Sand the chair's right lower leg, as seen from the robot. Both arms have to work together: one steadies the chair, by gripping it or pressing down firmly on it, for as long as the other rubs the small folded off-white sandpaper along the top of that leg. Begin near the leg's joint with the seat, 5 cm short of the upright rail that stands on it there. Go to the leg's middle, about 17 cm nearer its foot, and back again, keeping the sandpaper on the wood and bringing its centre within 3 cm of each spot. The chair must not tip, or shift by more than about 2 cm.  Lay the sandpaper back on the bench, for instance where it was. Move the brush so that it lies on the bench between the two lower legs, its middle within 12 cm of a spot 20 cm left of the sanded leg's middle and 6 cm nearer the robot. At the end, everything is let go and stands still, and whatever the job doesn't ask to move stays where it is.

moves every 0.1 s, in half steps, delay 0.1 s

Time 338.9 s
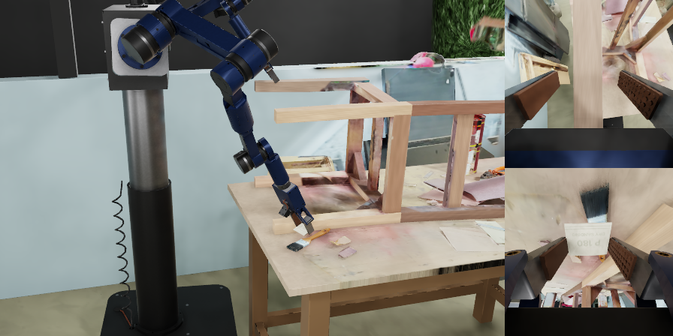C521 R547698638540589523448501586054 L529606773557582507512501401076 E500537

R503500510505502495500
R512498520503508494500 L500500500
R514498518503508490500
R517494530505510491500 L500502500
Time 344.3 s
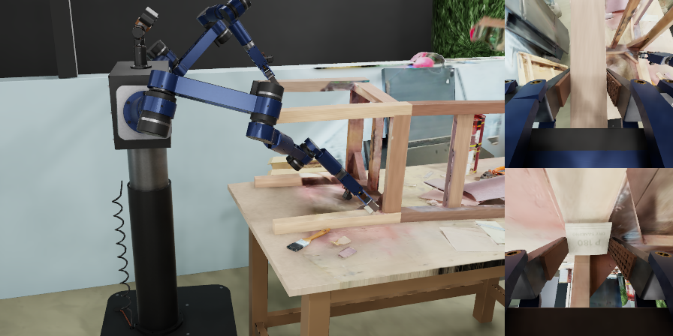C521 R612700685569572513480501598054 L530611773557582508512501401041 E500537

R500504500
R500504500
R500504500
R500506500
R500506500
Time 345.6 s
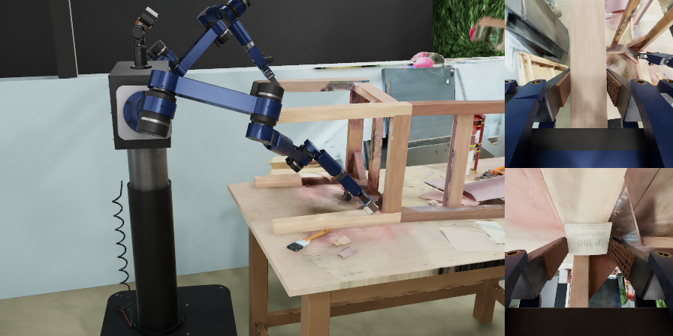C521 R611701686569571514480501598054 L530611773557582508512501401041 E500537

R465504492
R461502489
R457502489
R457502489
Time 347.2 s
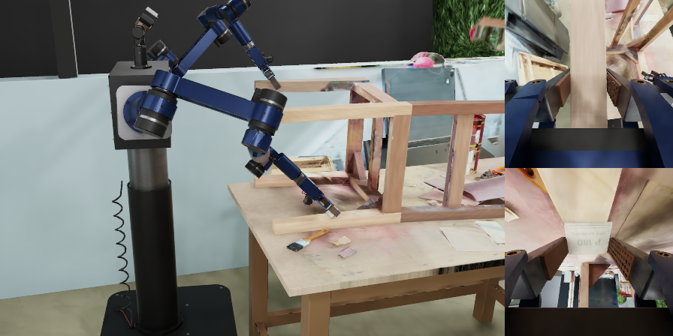C521 R575702678569571513480501598054 L530611773557582508512501401041 E500537

R459502491
R471502493
R480504496
R490504499
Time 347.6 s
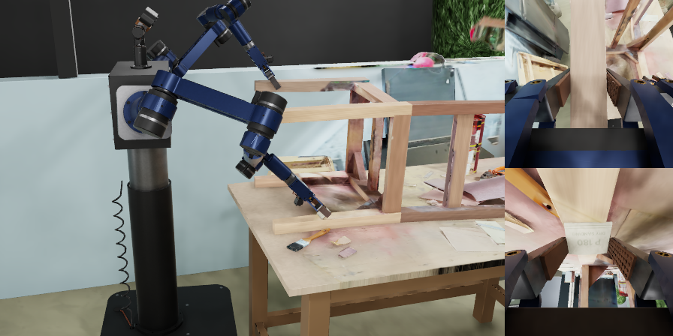C521 R568702677569571513480501598054 L530611773557582508512501401041 E500537

hold
hold
hold
R506500501
R512498501
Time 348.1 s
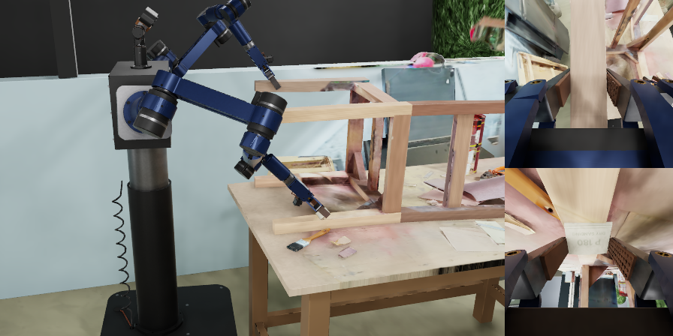C521 R568702677569571513480501598054 L530611773557582508512501401041 E500537

R524496505
R536496506
R541498507500500498500
R545500509
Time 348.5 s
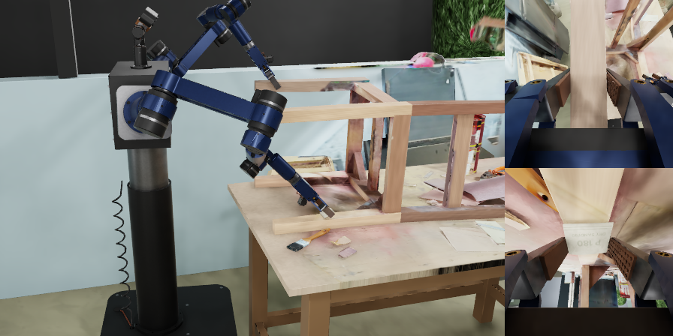C521 R573702677569572513480501598054 L530611773557582508512501401041 E500537

R543500509500500498500
R543500509502500496500
R543500509
R543500507
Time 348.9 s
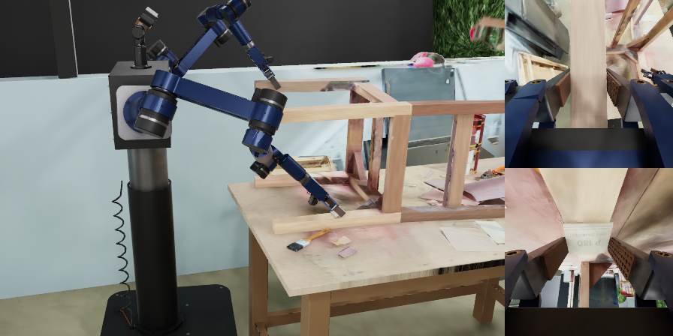C521 R582702679570570514480500598054 L530611773557582508512501401041 E500537

R543500509500500496500
R543500509
R541502509
R541500509500500498500
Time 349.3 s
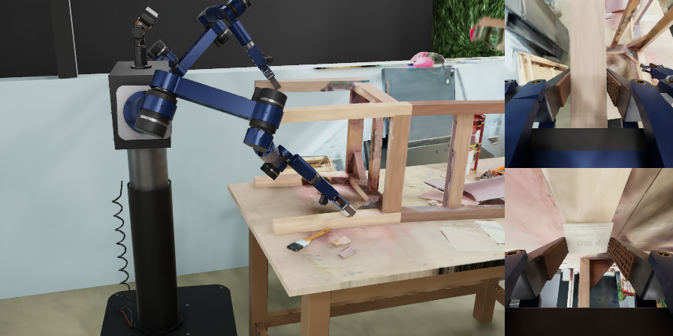C521 R592702681571569514480500598054 L530611773557582508512501401041 E500537

R543500509
R543500509500500496500
R543500509
R543502511
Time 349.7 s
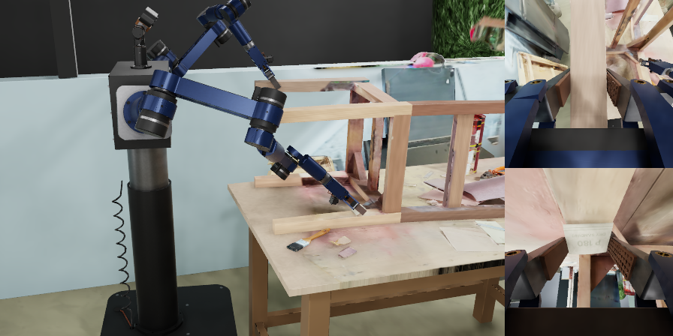C521 R601702683572567514480500598054 L530611773557582508512501401041 E500537

R541502511500500498500
R539502509
R528502505
R518502504
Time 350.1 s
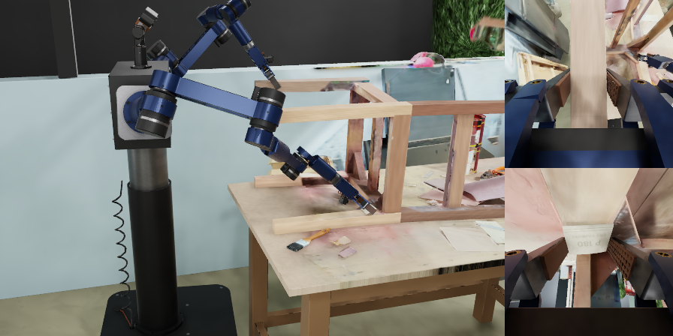C521 R610702685573567515480500598054 L530611773557582508512501401041 E500537

R508502503
hold
hold
hold
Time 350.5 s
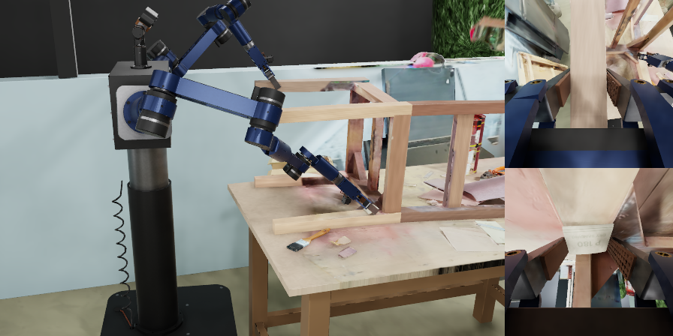C521 R611702685573567515480500598054 L530611773557582508512501401041 E500537

R496492500 L500500500500500500508
R494484499
R475474487
R455466475500500502500
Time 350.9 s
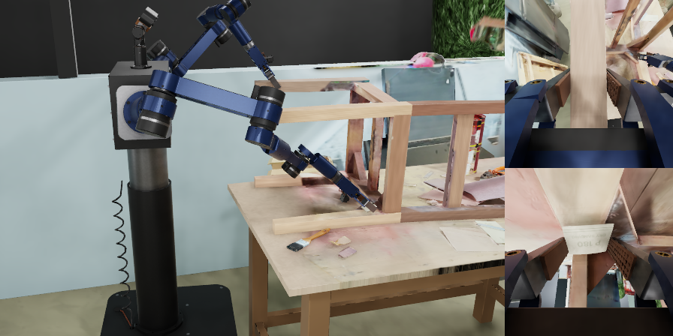C521 R609700686573567515480500598054 L530611773557582508512501401041 E500537

R437478452497500506500 L500500500500500500514
R425496437497502510500 L500500502500500500512
R421502432499500510500 L500502502500500500531
R421502434499500510500 L500502500500500500524
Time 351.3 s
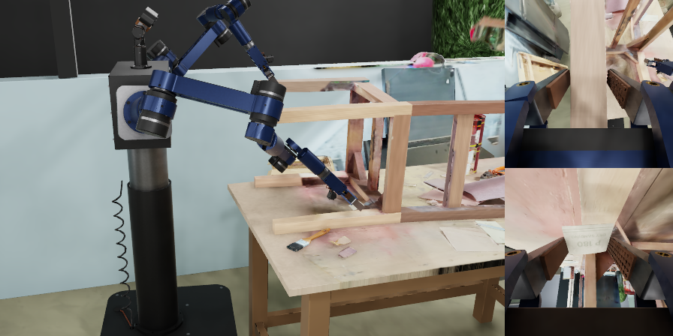C521 R595696676569571514479500598054 L530611773557582508512501401055 E500537

R422506428497502512500 L500500500500500500517
R424506427497500512500
R427510423498500514500 L498496500
R433514420498502514500 L496492500
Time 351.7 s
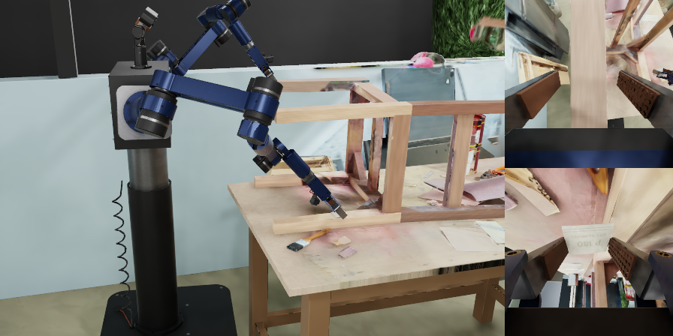C521 R578697662563577513479500598054 L529610773557582508512501401074 E500537

R436516414496502514500 L490482499
R438518412496500516500 L486474498
R444522409496500516500 L486470498
R451526406496502516500 L486470498
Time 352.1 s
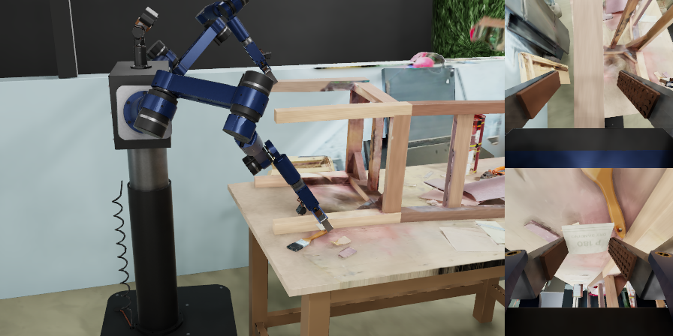C521 R564701644554584512479500598054 L527606773557582508512501401074 E500537

R451528406496502516500 L486470496
R453526404496502516500 L486470496
R456530414496502514500 L484468498
R463532423497502510500 L484468498
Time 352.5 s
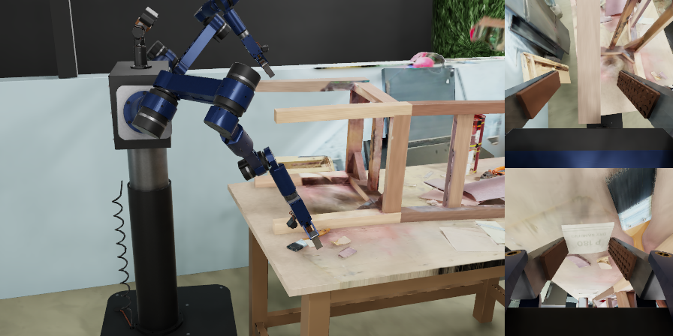C521 R553707626544590509479500598054 L524600773557582508512501401074 E500537

R470532446497502506500 L486468498
R482528464 L486470496
R489520477 L488476497
R494512485 L490482499
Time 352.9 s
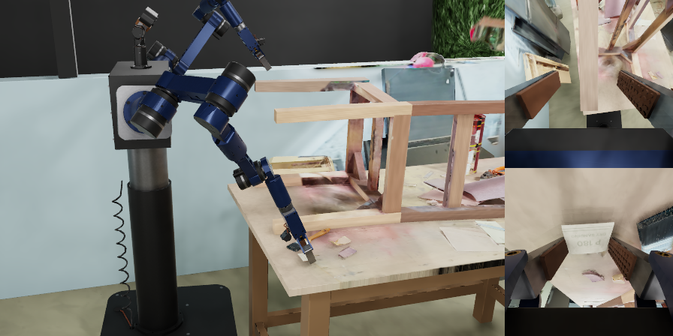C521 R547713616540591508480500598054 L521593772557582507512501401074 E500537

R497506494500500502514 L492486499
R498502498500500502515 L496492500
R500500500500500500512
hold
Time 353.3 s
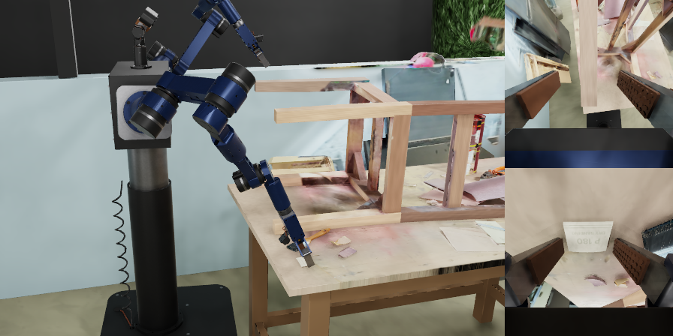C521 R546714614539592508480500598066 L520591772557582507512501401074 E500537

hold
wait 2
R500486502
R502472502
R506450521502492496500
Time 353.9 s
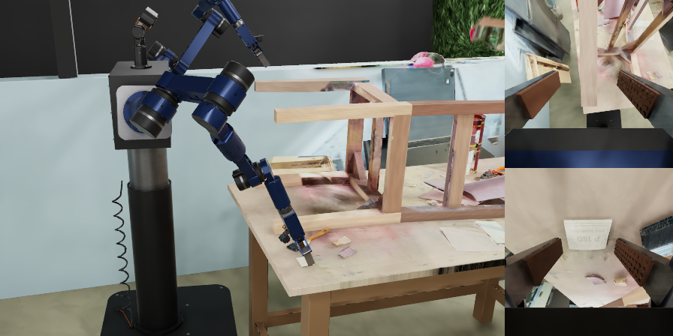C521 R546712614539592508480500598067 L519591772557582507512501401074 E500537

R507434541503484494500
R512456566505470491494
R517478591508458487494
R513494592508456487490
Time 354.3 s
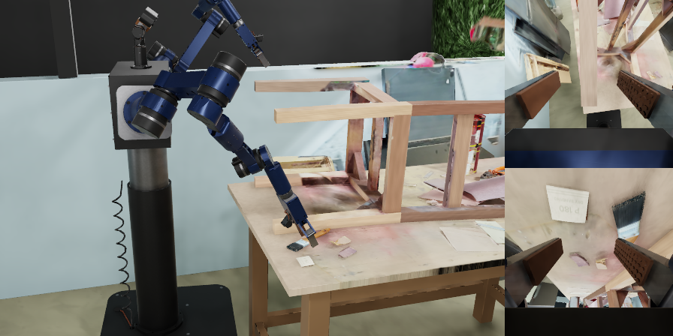C521 R549702625542589518463499593065 L519591772557582507512501401074 E500537

R513498592508454487494
R511502576505462489493
R509502563505470491500
R505502541505480495500
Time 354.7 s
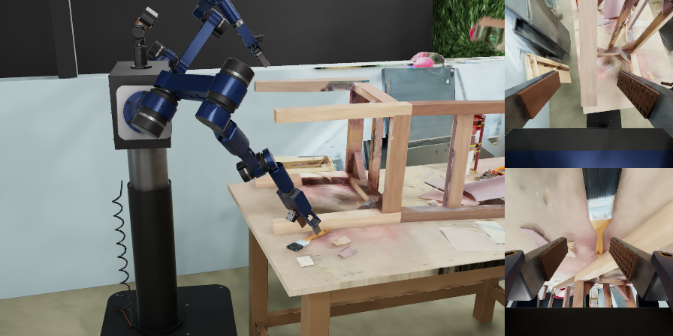C521 R552701643542583535436500577055 L519591772557582507512501401074 E500537

R503500523502490496500
R501500510
hold
hold
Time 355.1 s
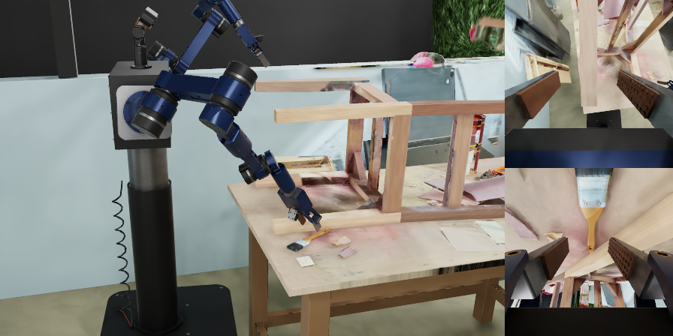C521 R552701648542582540430501572053 L519591772557582507512501401074 E500537

hold
R507510509
R514520518
R515532526500502500491
R517542530500502500491
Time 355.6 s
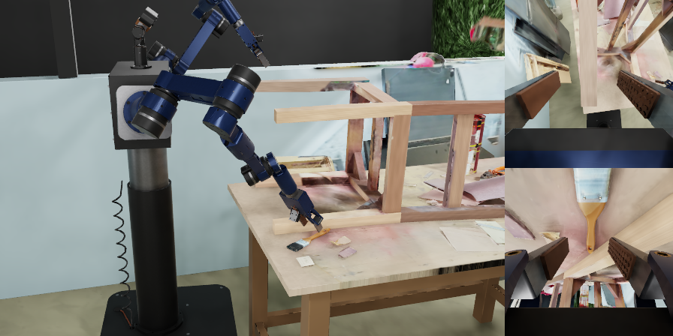C521 R554703650542582540431501572052 L520591772557582507512501401074 E500537

R508540521500500502493
R501534510
R502522504
R500514502
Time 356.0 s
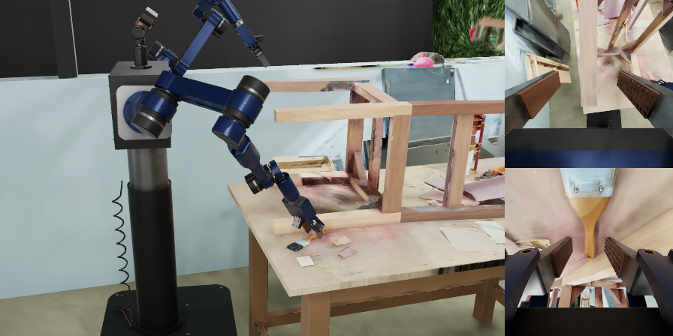C521 R556711653542582539431500573044 L520591772557582507512501401074 E500537

R500506500500500500460
R500502500500500500460
R500502500500500500468
R500502500500500500485
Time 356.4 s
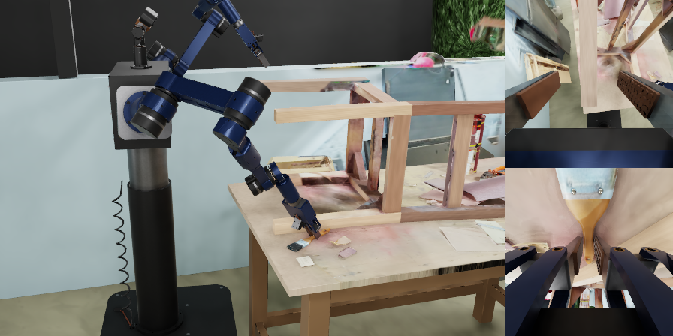C521 R556712654542582539431500573016 L520591772557582507512501401074 E500537

R498500502500500500485
R500500500500500500485
hold
hold
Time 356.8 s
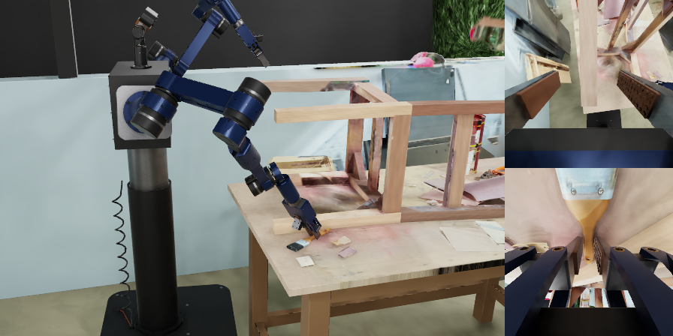C521 R557712654542582539431500573016 L520591772557582507512501401074 E500537

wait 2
R500490498
R501480494
R501456488
R502436482
R499438512500506498490
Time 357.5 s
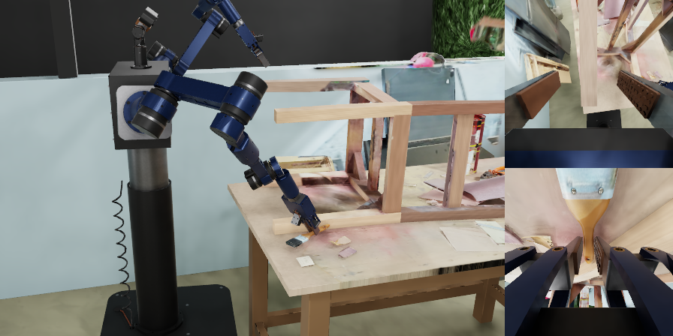C521 R555706652541582539431500572016 L519591772557582507512501401074 E500537

R491448543502510496490
R481470578503512494490
R476490598503514494490
R469498607504512496490
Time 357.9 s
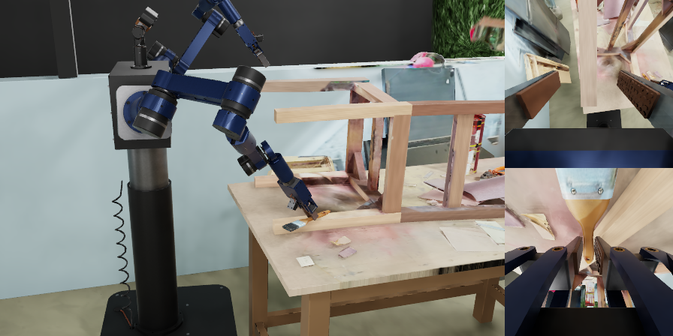C521 R554697662547581535439501579016 L520591772557582507512501401074 E500537

R471498607504512498490
R477498610504510498490
R479500612502506498490
R487504613
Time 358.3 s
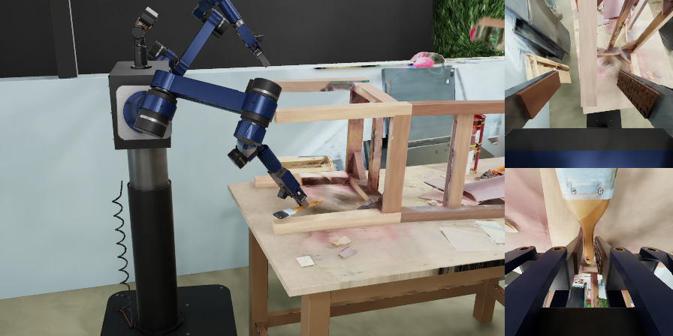C521 R549697684552579532447501585016 L520591772557582507512501401074 E500537

R495504612502500498490
R500508605
R503514599500500502490
R509528580498500504490
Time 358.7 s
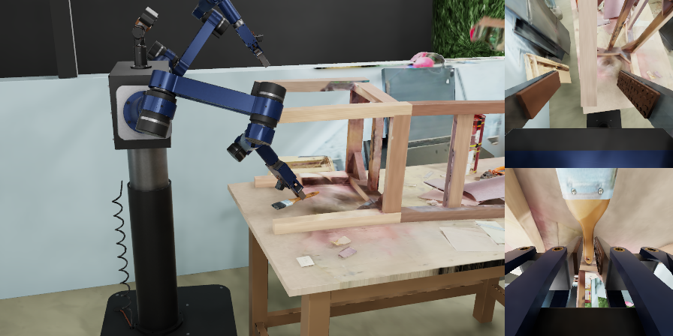C521 R550698706553578532448500586016 L520591772557582507512501401074 E500537

R515538560498498504490
R517544540498498504490
R519544524498500504490
R514538516
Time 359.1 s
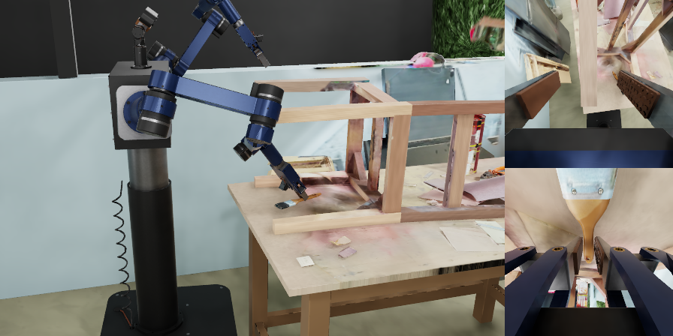C521 R554706717551580531448501585016 L520591772557582507512501401074 E500537

R513530508498500504490
R507522505
R504512504
R502506502500500500529
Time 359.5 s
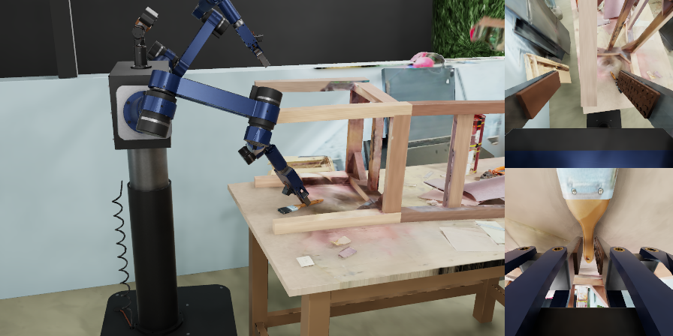C521 R556711719549582530448501585016 L520591772557582507512501401074 E500537

R500502502500500500529
R500500500500500500526
R500500500500500500508
hold
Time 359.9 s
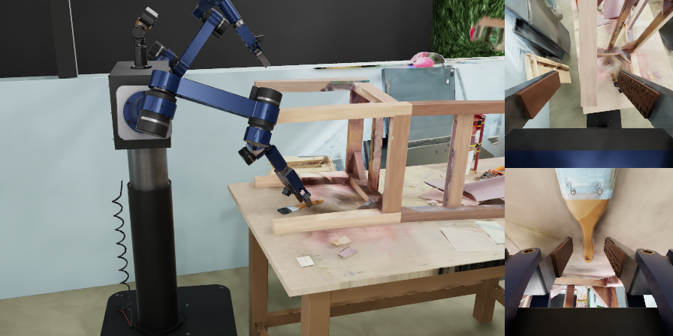C521 R556712719549582530448501585043 L520591772557582507512501401074 E500537

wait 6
R496490498
R495480495
R483458490500500500505
R472442483500500500505
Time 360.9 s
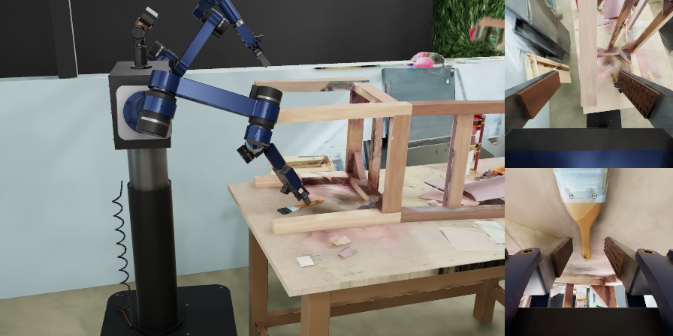C521 R554709719549582530447500585044 L520591772557582507512501401074 E500537

R459448475500500500518
R449460468500500500515
R455474471500500500521
R463482473500500500513
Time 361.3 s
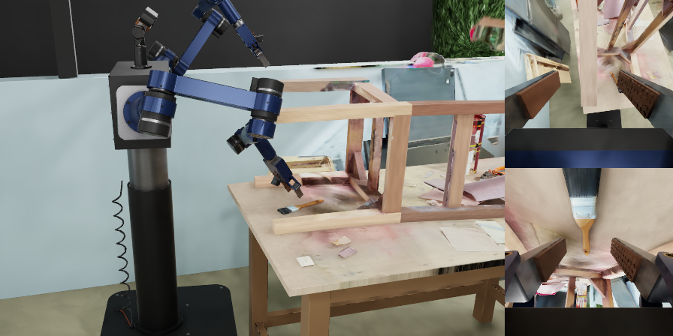C521 R544699713548582530447500585061 L520591772557582507512501401074 E500537

R474490483500500500512
R485494488500500500506
R493498495
hold
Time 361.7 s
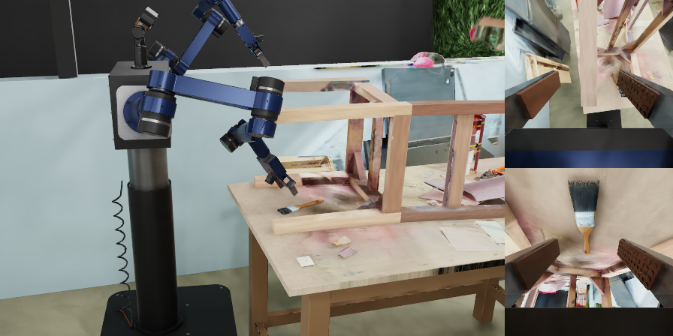C521 R539696710549582530447500585073 L520591772557582507512501401074 E500537

hold
hold
hold
hold
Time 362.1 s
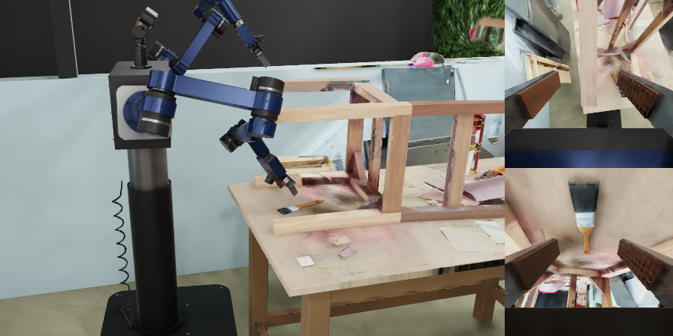C521 R539696710549582530447500585074 L520591772557582507512501401074 E500537

hold
hold
hold
hold
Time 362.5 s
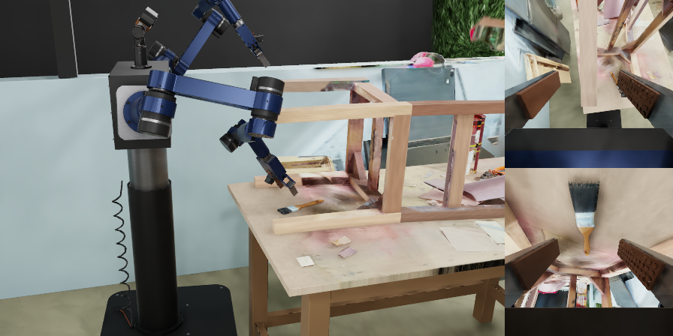C521 R539696710549582530447500585074 L520591772557582507512501401074 E500537

hold
hold
hold
hold
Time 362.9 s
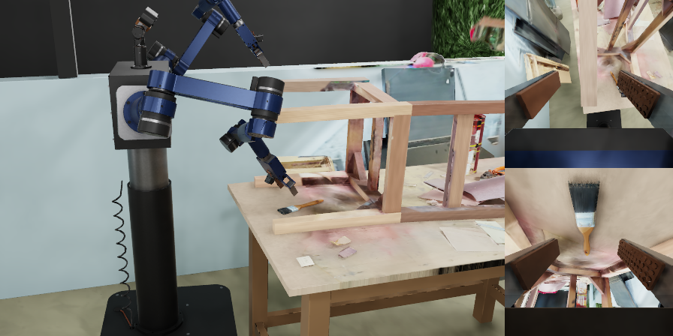C521 R539696710549582530447500585074 L520591772557582507512501401074 E500537

done
